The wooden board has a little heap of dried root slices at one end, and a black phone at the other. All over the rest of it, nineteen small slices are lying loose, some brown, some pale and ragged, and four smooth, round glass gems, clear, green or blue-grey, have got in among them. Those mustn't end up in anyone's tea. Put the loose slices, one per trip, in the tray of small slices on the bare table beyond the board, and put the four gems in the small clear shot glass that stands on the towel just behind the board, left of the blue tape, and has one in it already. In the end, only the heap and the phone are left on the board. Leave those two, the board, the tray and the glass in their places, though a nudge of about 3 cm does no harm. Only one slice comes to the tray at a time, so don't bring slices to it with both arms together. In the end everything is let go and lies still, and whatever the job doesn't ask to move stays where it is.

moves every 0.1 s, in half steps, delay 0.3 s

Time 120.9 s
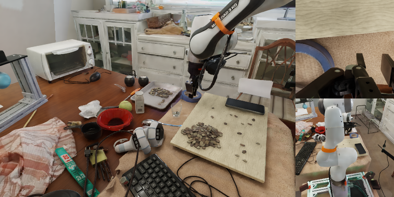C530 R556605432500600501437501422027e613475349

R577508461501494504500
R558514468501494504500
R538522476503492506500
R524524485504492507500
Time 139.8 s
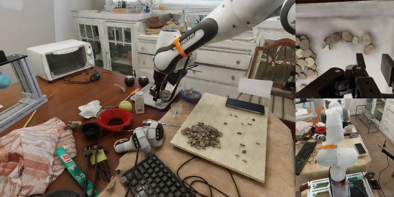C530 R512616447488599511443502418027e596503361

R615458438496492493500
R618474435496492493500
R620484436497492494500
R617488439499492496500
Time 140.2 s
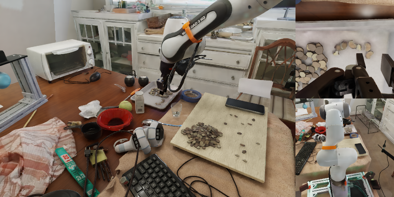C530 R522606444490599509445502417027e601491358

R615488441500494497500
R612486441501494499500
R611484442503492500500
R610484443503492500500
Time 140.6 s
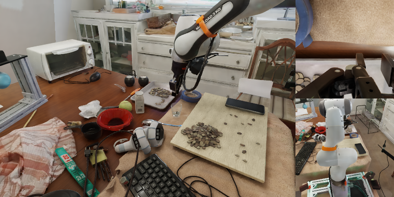C530 R536605436494600505446501416027e608482354

R610484443503492500500
R608484445501492499500
R607484443501492501500
R605484445501492501500
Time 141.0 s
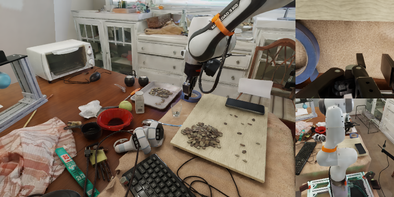C530 R550605430496600503448501415027e614475350

R605484445503492500500
R607484446503492500500
R604484446503494500500
R601484446501494501500
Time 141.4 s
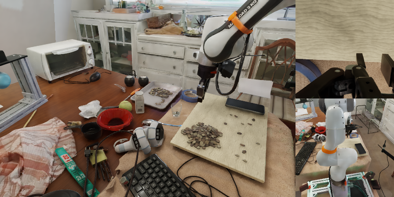C530 R564605423498600501450500413027e621469346

R601484446503492503500
R594496450503492503500
R583506456504492501500
R566510464504494501500
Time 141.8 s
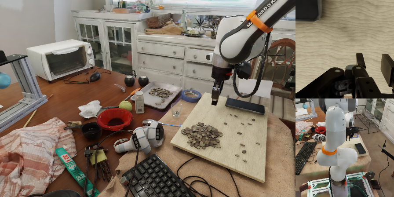C530 R578605417501600499451499413027e628465342

R544520474506494503500
R530522482506496506500
R520524489506496506500
R516522493506498506500
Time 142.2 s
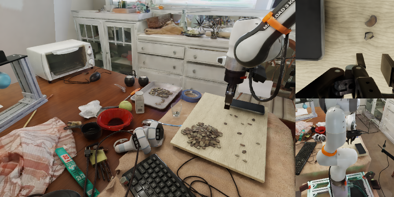C530 R589607411503600497453499412027e633462340

R511522497506498506500
R510522499504498504500
R507520499504498504500
R506520500504498504500
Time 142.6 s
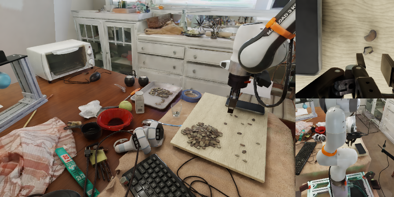C530 R592610409502600498454499411027e634462340

R504520501506500506500
R504516501506500506500
R503512500504498504500
R501506501504498504500
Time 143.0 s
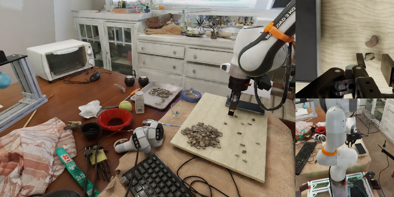C530 R593613409503600498454499411027e632463341

R501502501504498504500
R500502503506498506500
R500500503506498506500
hold
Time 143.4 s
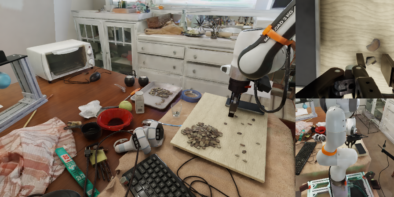C530 R593615408503600498454499411027e631464342

hold
hold
hold
hold
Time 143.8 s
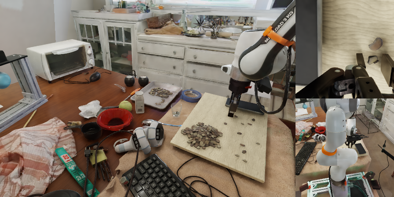C530 R593615409501600500455500411027e631464342

hold
hold
hold
R500500497497502500473
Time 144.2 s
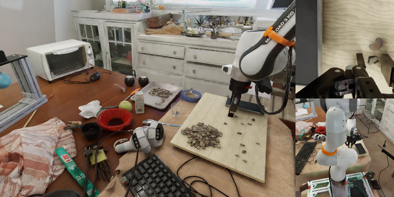C530 R593615409500600501455501411027e632464342

R500500497497502500473
R500500497499500499476
R501502499499500499486
R503502500499500499490
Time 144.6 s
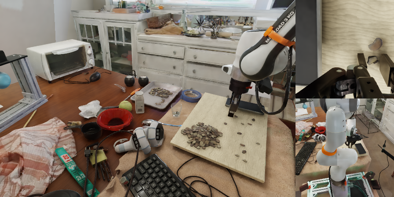C530 R593615409500600501455500411019e632463342

R501500501499500499490
R491474506500502500490
R483448511501504501490
R463430525503506503490
R447422535504508504490
R430436543504508504490
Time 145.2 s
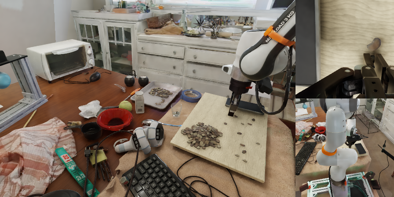C530 R593615409500600500454500411010e632463341

R420456544504510501490
R412478547503510500490
R407494551503510500490
R405508557503510500490
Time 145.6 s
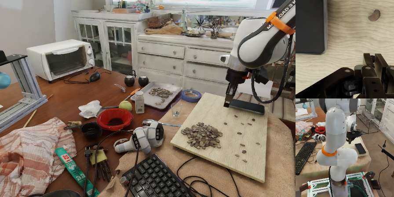C530 R587605414496600502453500412010e635462339

R403516558501512501490
R402518560501512501490
R400518561500512500490
R399516560501512501490
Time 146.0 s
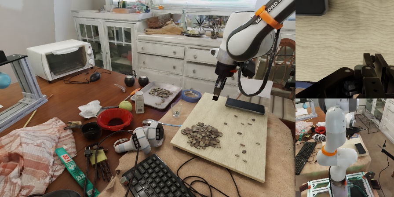C530 R575601420494600505451501413010e631463341

R397514561501512501490
R397514558501512501490
R397516558501512501490
R397516558501512501490
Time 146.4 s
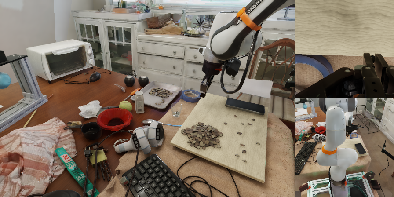C530 R563601428492599507448502415010e624468345

R397516558501512501490
R397518558503512500490
R397518558503512500490
R396522557501510501490
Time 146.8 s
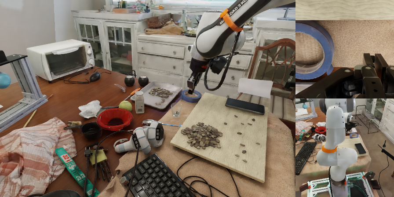C530 R551601435490599509445502417010e617473350

R396526557501510501490
R399540557501510501490
R400552555503512503490
R410568548503512503490
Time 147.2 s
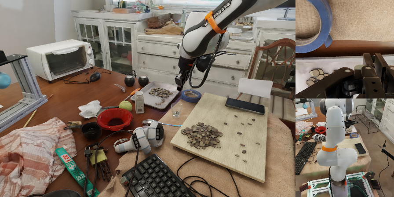C530 R538601443488599511442502419010e610480354

R422574540501510501490
R436570532501510501490
R447564526500508500490
R456554521500506500490
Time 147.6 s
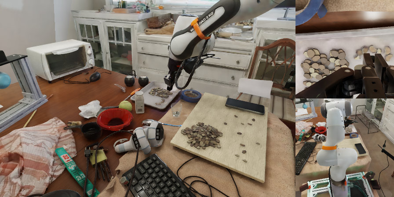C530 R527605450486598513439502421010e604489359

R462548515
R467542512
R472538508
R474534505
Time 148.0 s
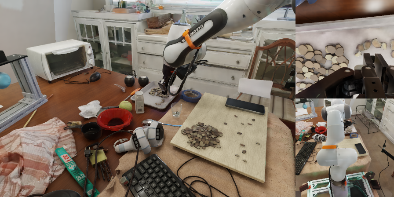C530 R522613453486598514438503422010e600498362

R476534504
R477534503
R479532501
R480528500
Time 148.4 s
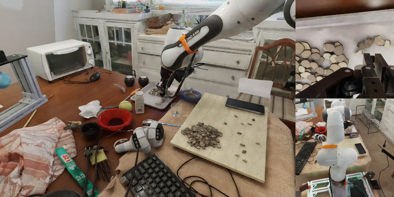C530 R520616455486598515438503422010e598502363

R482524498
R483522497499504499517
R484520496499504499517
R487518496499504499517
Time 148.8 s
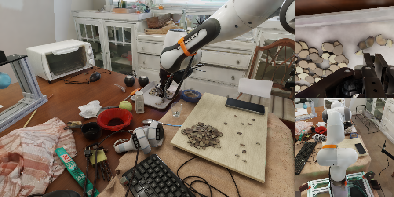C530 R519618456486598515438503422010e597504364

R487518496497504500509
R489518494
R489516494
R492512497
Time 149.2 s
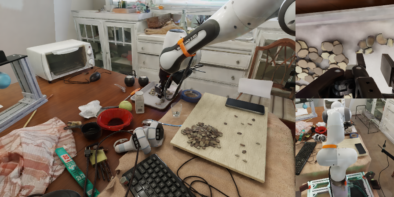C530 R519619456486598515438503422027e597505364

R494506500
hold
hold
R503496500
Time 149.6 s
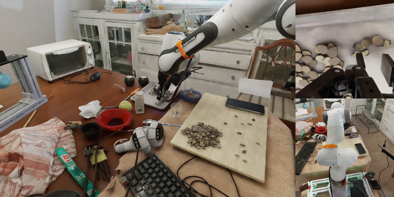C530 R517621455486598514437502423027e596507365

R504498499
R504498499
R504498499
R504498499
